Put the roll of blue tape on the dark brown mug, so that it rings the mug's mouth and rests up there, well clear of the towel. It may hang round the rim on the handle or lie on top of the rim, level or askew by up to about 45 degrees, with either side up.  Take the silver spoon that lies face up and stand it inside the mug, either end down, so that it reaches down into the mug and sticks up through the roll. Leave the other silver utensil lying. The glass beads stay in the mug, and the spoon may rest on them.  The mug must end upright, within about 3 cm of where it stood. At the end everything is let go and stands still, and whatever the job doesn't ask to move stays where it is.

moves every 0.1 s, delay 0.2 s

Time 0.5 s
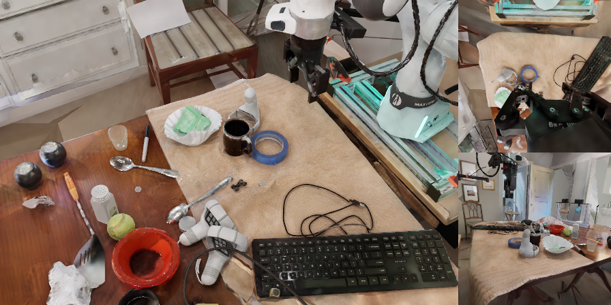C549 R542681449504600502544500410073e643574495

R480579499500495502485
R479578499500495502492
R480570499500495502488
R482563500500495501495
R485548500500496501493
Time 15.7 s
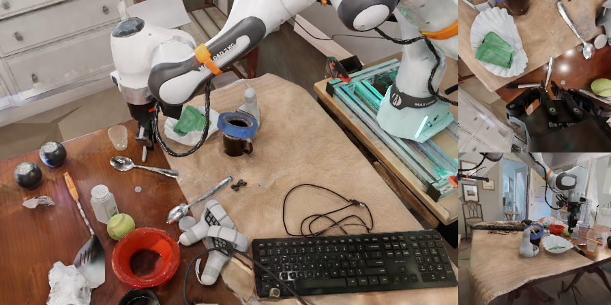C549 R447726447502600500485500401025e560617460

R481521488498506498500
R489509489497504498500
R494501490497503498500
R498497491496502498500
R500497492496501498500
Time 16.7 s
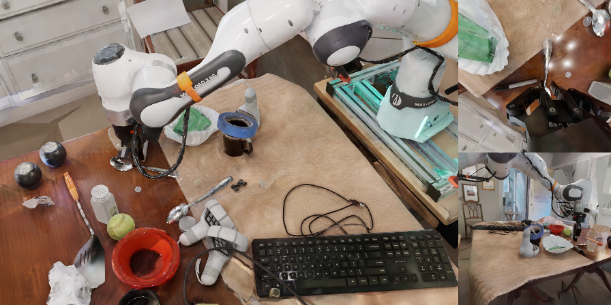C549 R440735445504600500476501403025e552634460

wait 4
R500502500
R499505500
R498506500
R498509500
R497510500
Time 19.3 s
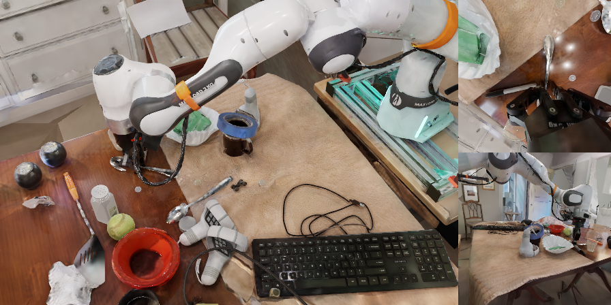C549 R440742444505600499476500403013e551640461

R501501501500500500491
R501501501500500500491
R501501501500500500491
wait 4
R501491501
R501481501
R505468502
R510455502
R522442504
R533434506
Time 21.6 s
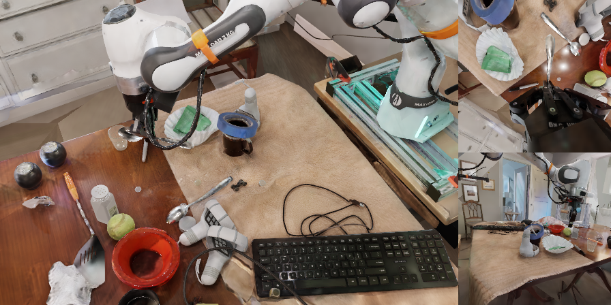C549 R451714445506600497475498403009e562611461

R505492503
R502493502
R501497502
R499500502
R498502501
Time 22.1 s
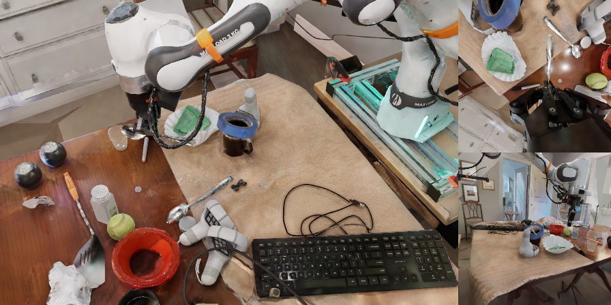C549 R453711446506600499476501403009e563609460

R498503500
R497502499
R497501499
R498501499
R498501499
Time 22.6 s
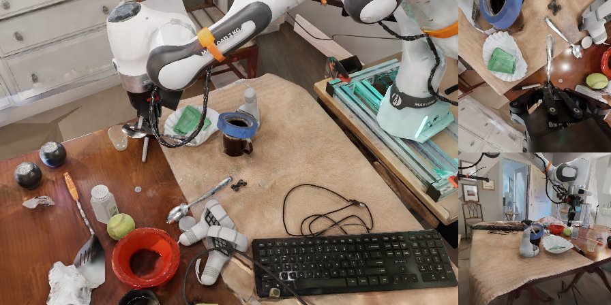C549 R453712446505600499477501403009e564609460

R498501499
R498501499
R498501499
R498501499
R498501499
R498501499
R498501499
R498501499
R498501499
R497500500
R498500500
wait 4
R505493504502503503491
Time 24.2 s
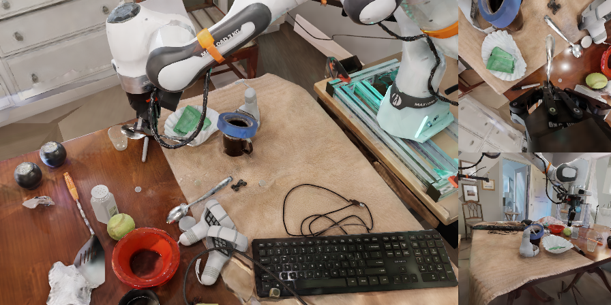C549 R453712446505600500477501403009e564608460

R510486506504505506491
R520472511508508513491
R534459515511511517491
R550446517513514521491
R563440518513516523491
R570442519512516525491
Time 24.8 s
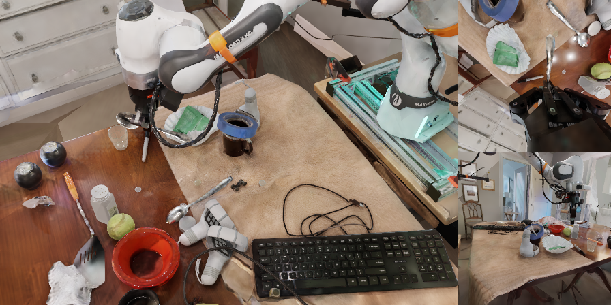C549 R450703451488598513468508406009e573601458

R573448519511516525491
R573460519509516525491
R570469517508515525491
R572476519507514524491
R575480523508514524491
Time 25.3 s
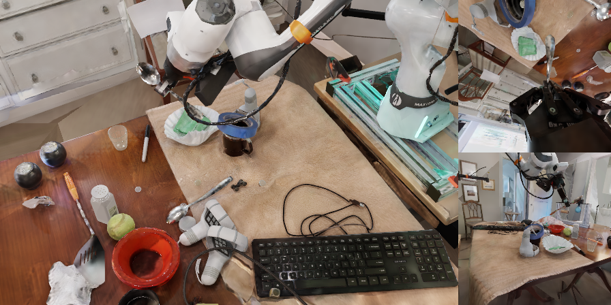C549 R465679459459580543445515418009e597582463

R576486526508515524491
R575491525507514524491
R566499521506512522491
R557503518507511520491
R544515513504507513491
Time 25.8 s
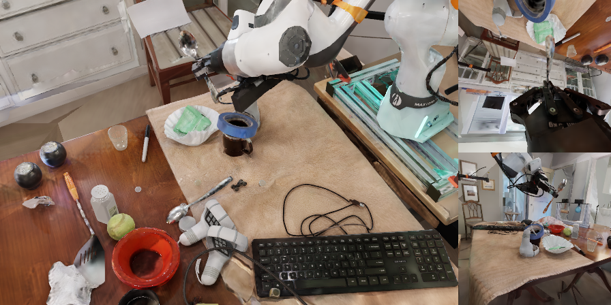C549 R483670468446556563428508431009e608575480

R533525509502504508491
R523534506501501503491
R516539505
R511543503
R508546501
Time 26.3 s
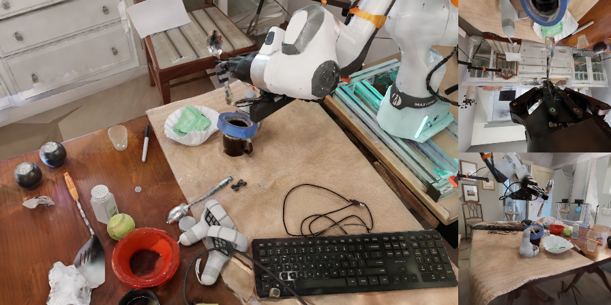C549 R495676472444544570422499438009e609574481

R508548502
R508548502
R510548502
R511548501
R513547500
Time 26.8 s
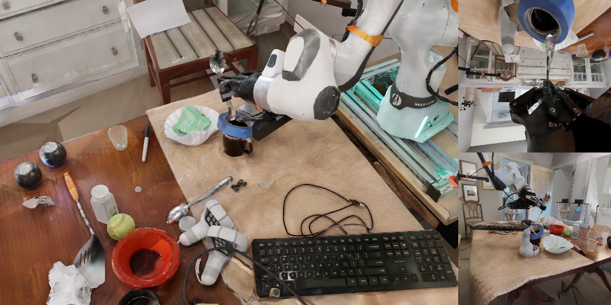C549 R495689471442542569423499436009e606577468

R513547499499502498491
R513543499499503498491
R511539499499503498491
R508527500499503498491
R506517501498503499491
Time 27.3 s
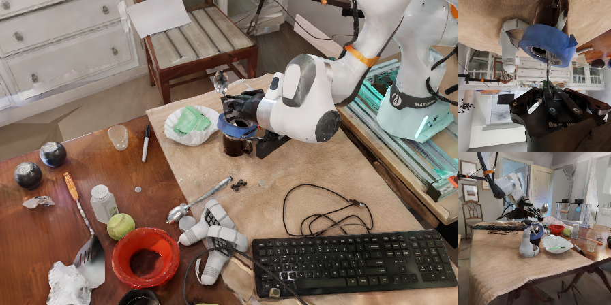C549 R498703469442542569424500436009e604582456

R505510503498503499514
R505507503497502498513
R506506504497502498513
R507506504497502498505
R507505503498502498500
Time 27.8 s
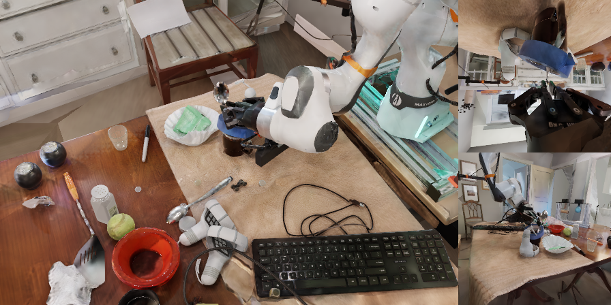C549 R497706469442542570423500436022e602584450

R507504502
R506503501
R505502501
R504501501
R503500501
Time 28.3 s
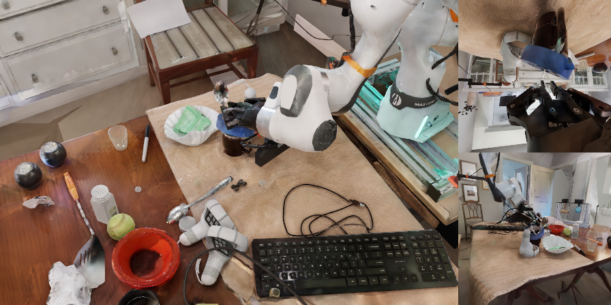C549 R498708469443543570422499437022e602584451

R502499500
R507493493
R512487486
R518479480
R522472476
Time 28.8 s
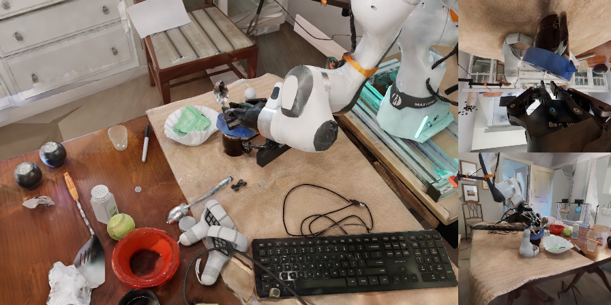C549 R500708468444544570422500437022e603583452

R525463474501500500510
R527457473501500500510
R528452474501500500518
R528450475501500500509
R525457481501500499512
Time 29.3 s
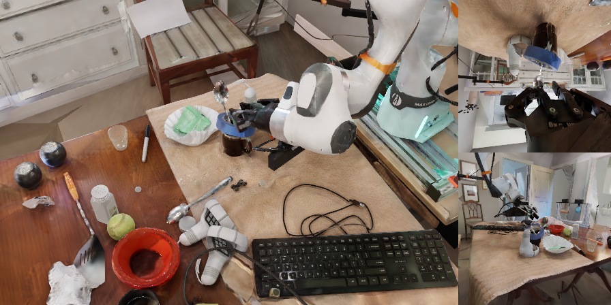C549 R506697458443544570422499437033e608579460

R521466486
R514478494
R509487499
R506493502
R504496502
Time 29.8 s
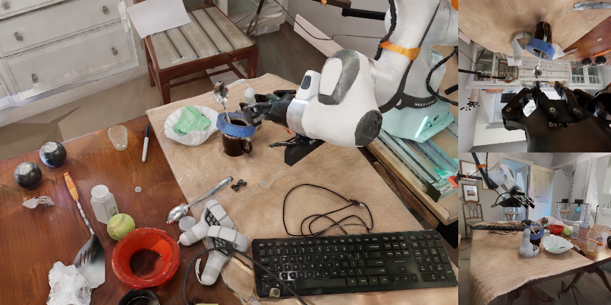C549 R512686451443546569423499437045e611575470

R504496501
R503496500
R502497499
hold
hold
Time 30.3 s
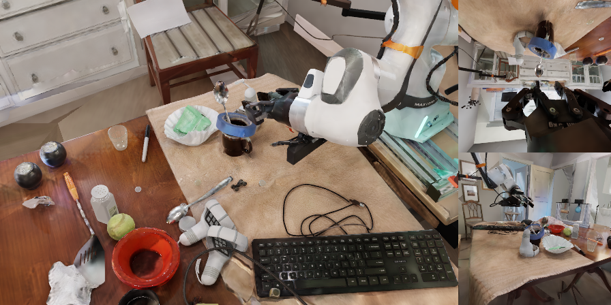C549 R514685452443544570422500437045e611575471

R498500501
R498500501
hold
hold
hold
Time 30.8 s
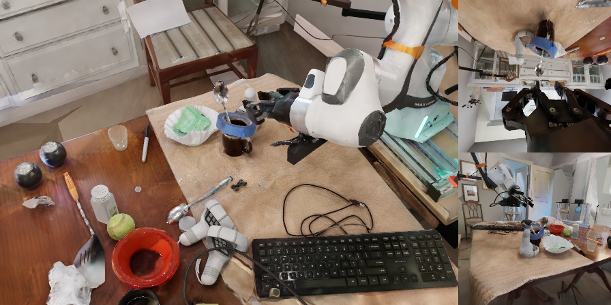C549 R514685452444544570422501437045e611575471

hold
hold
hold
hold
hold
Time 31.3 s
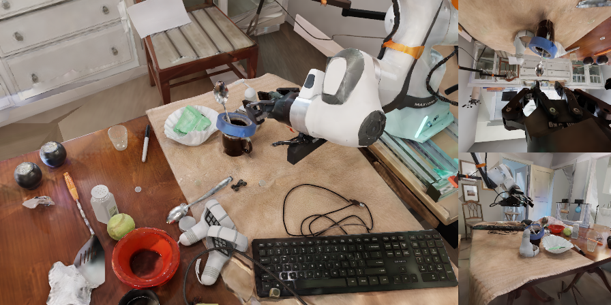C549 R514685452444544570422501437045e611575471

hold
hold
hold
hold
hold
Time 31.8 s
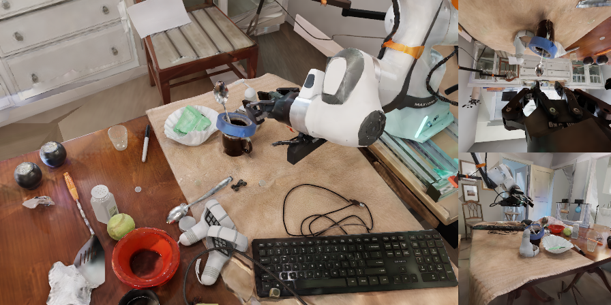C549 R514685452444544570422500437045e611575471

hold
hold
hold
hold
hold
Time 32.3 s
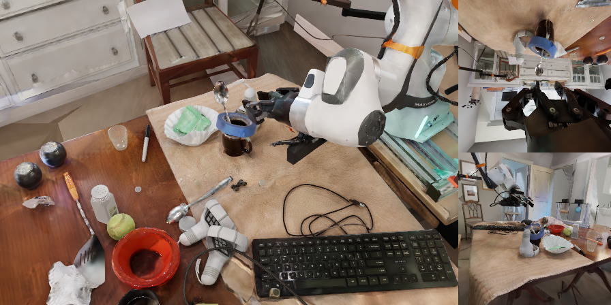C549 R513685452444544570422500437045e611575471

done
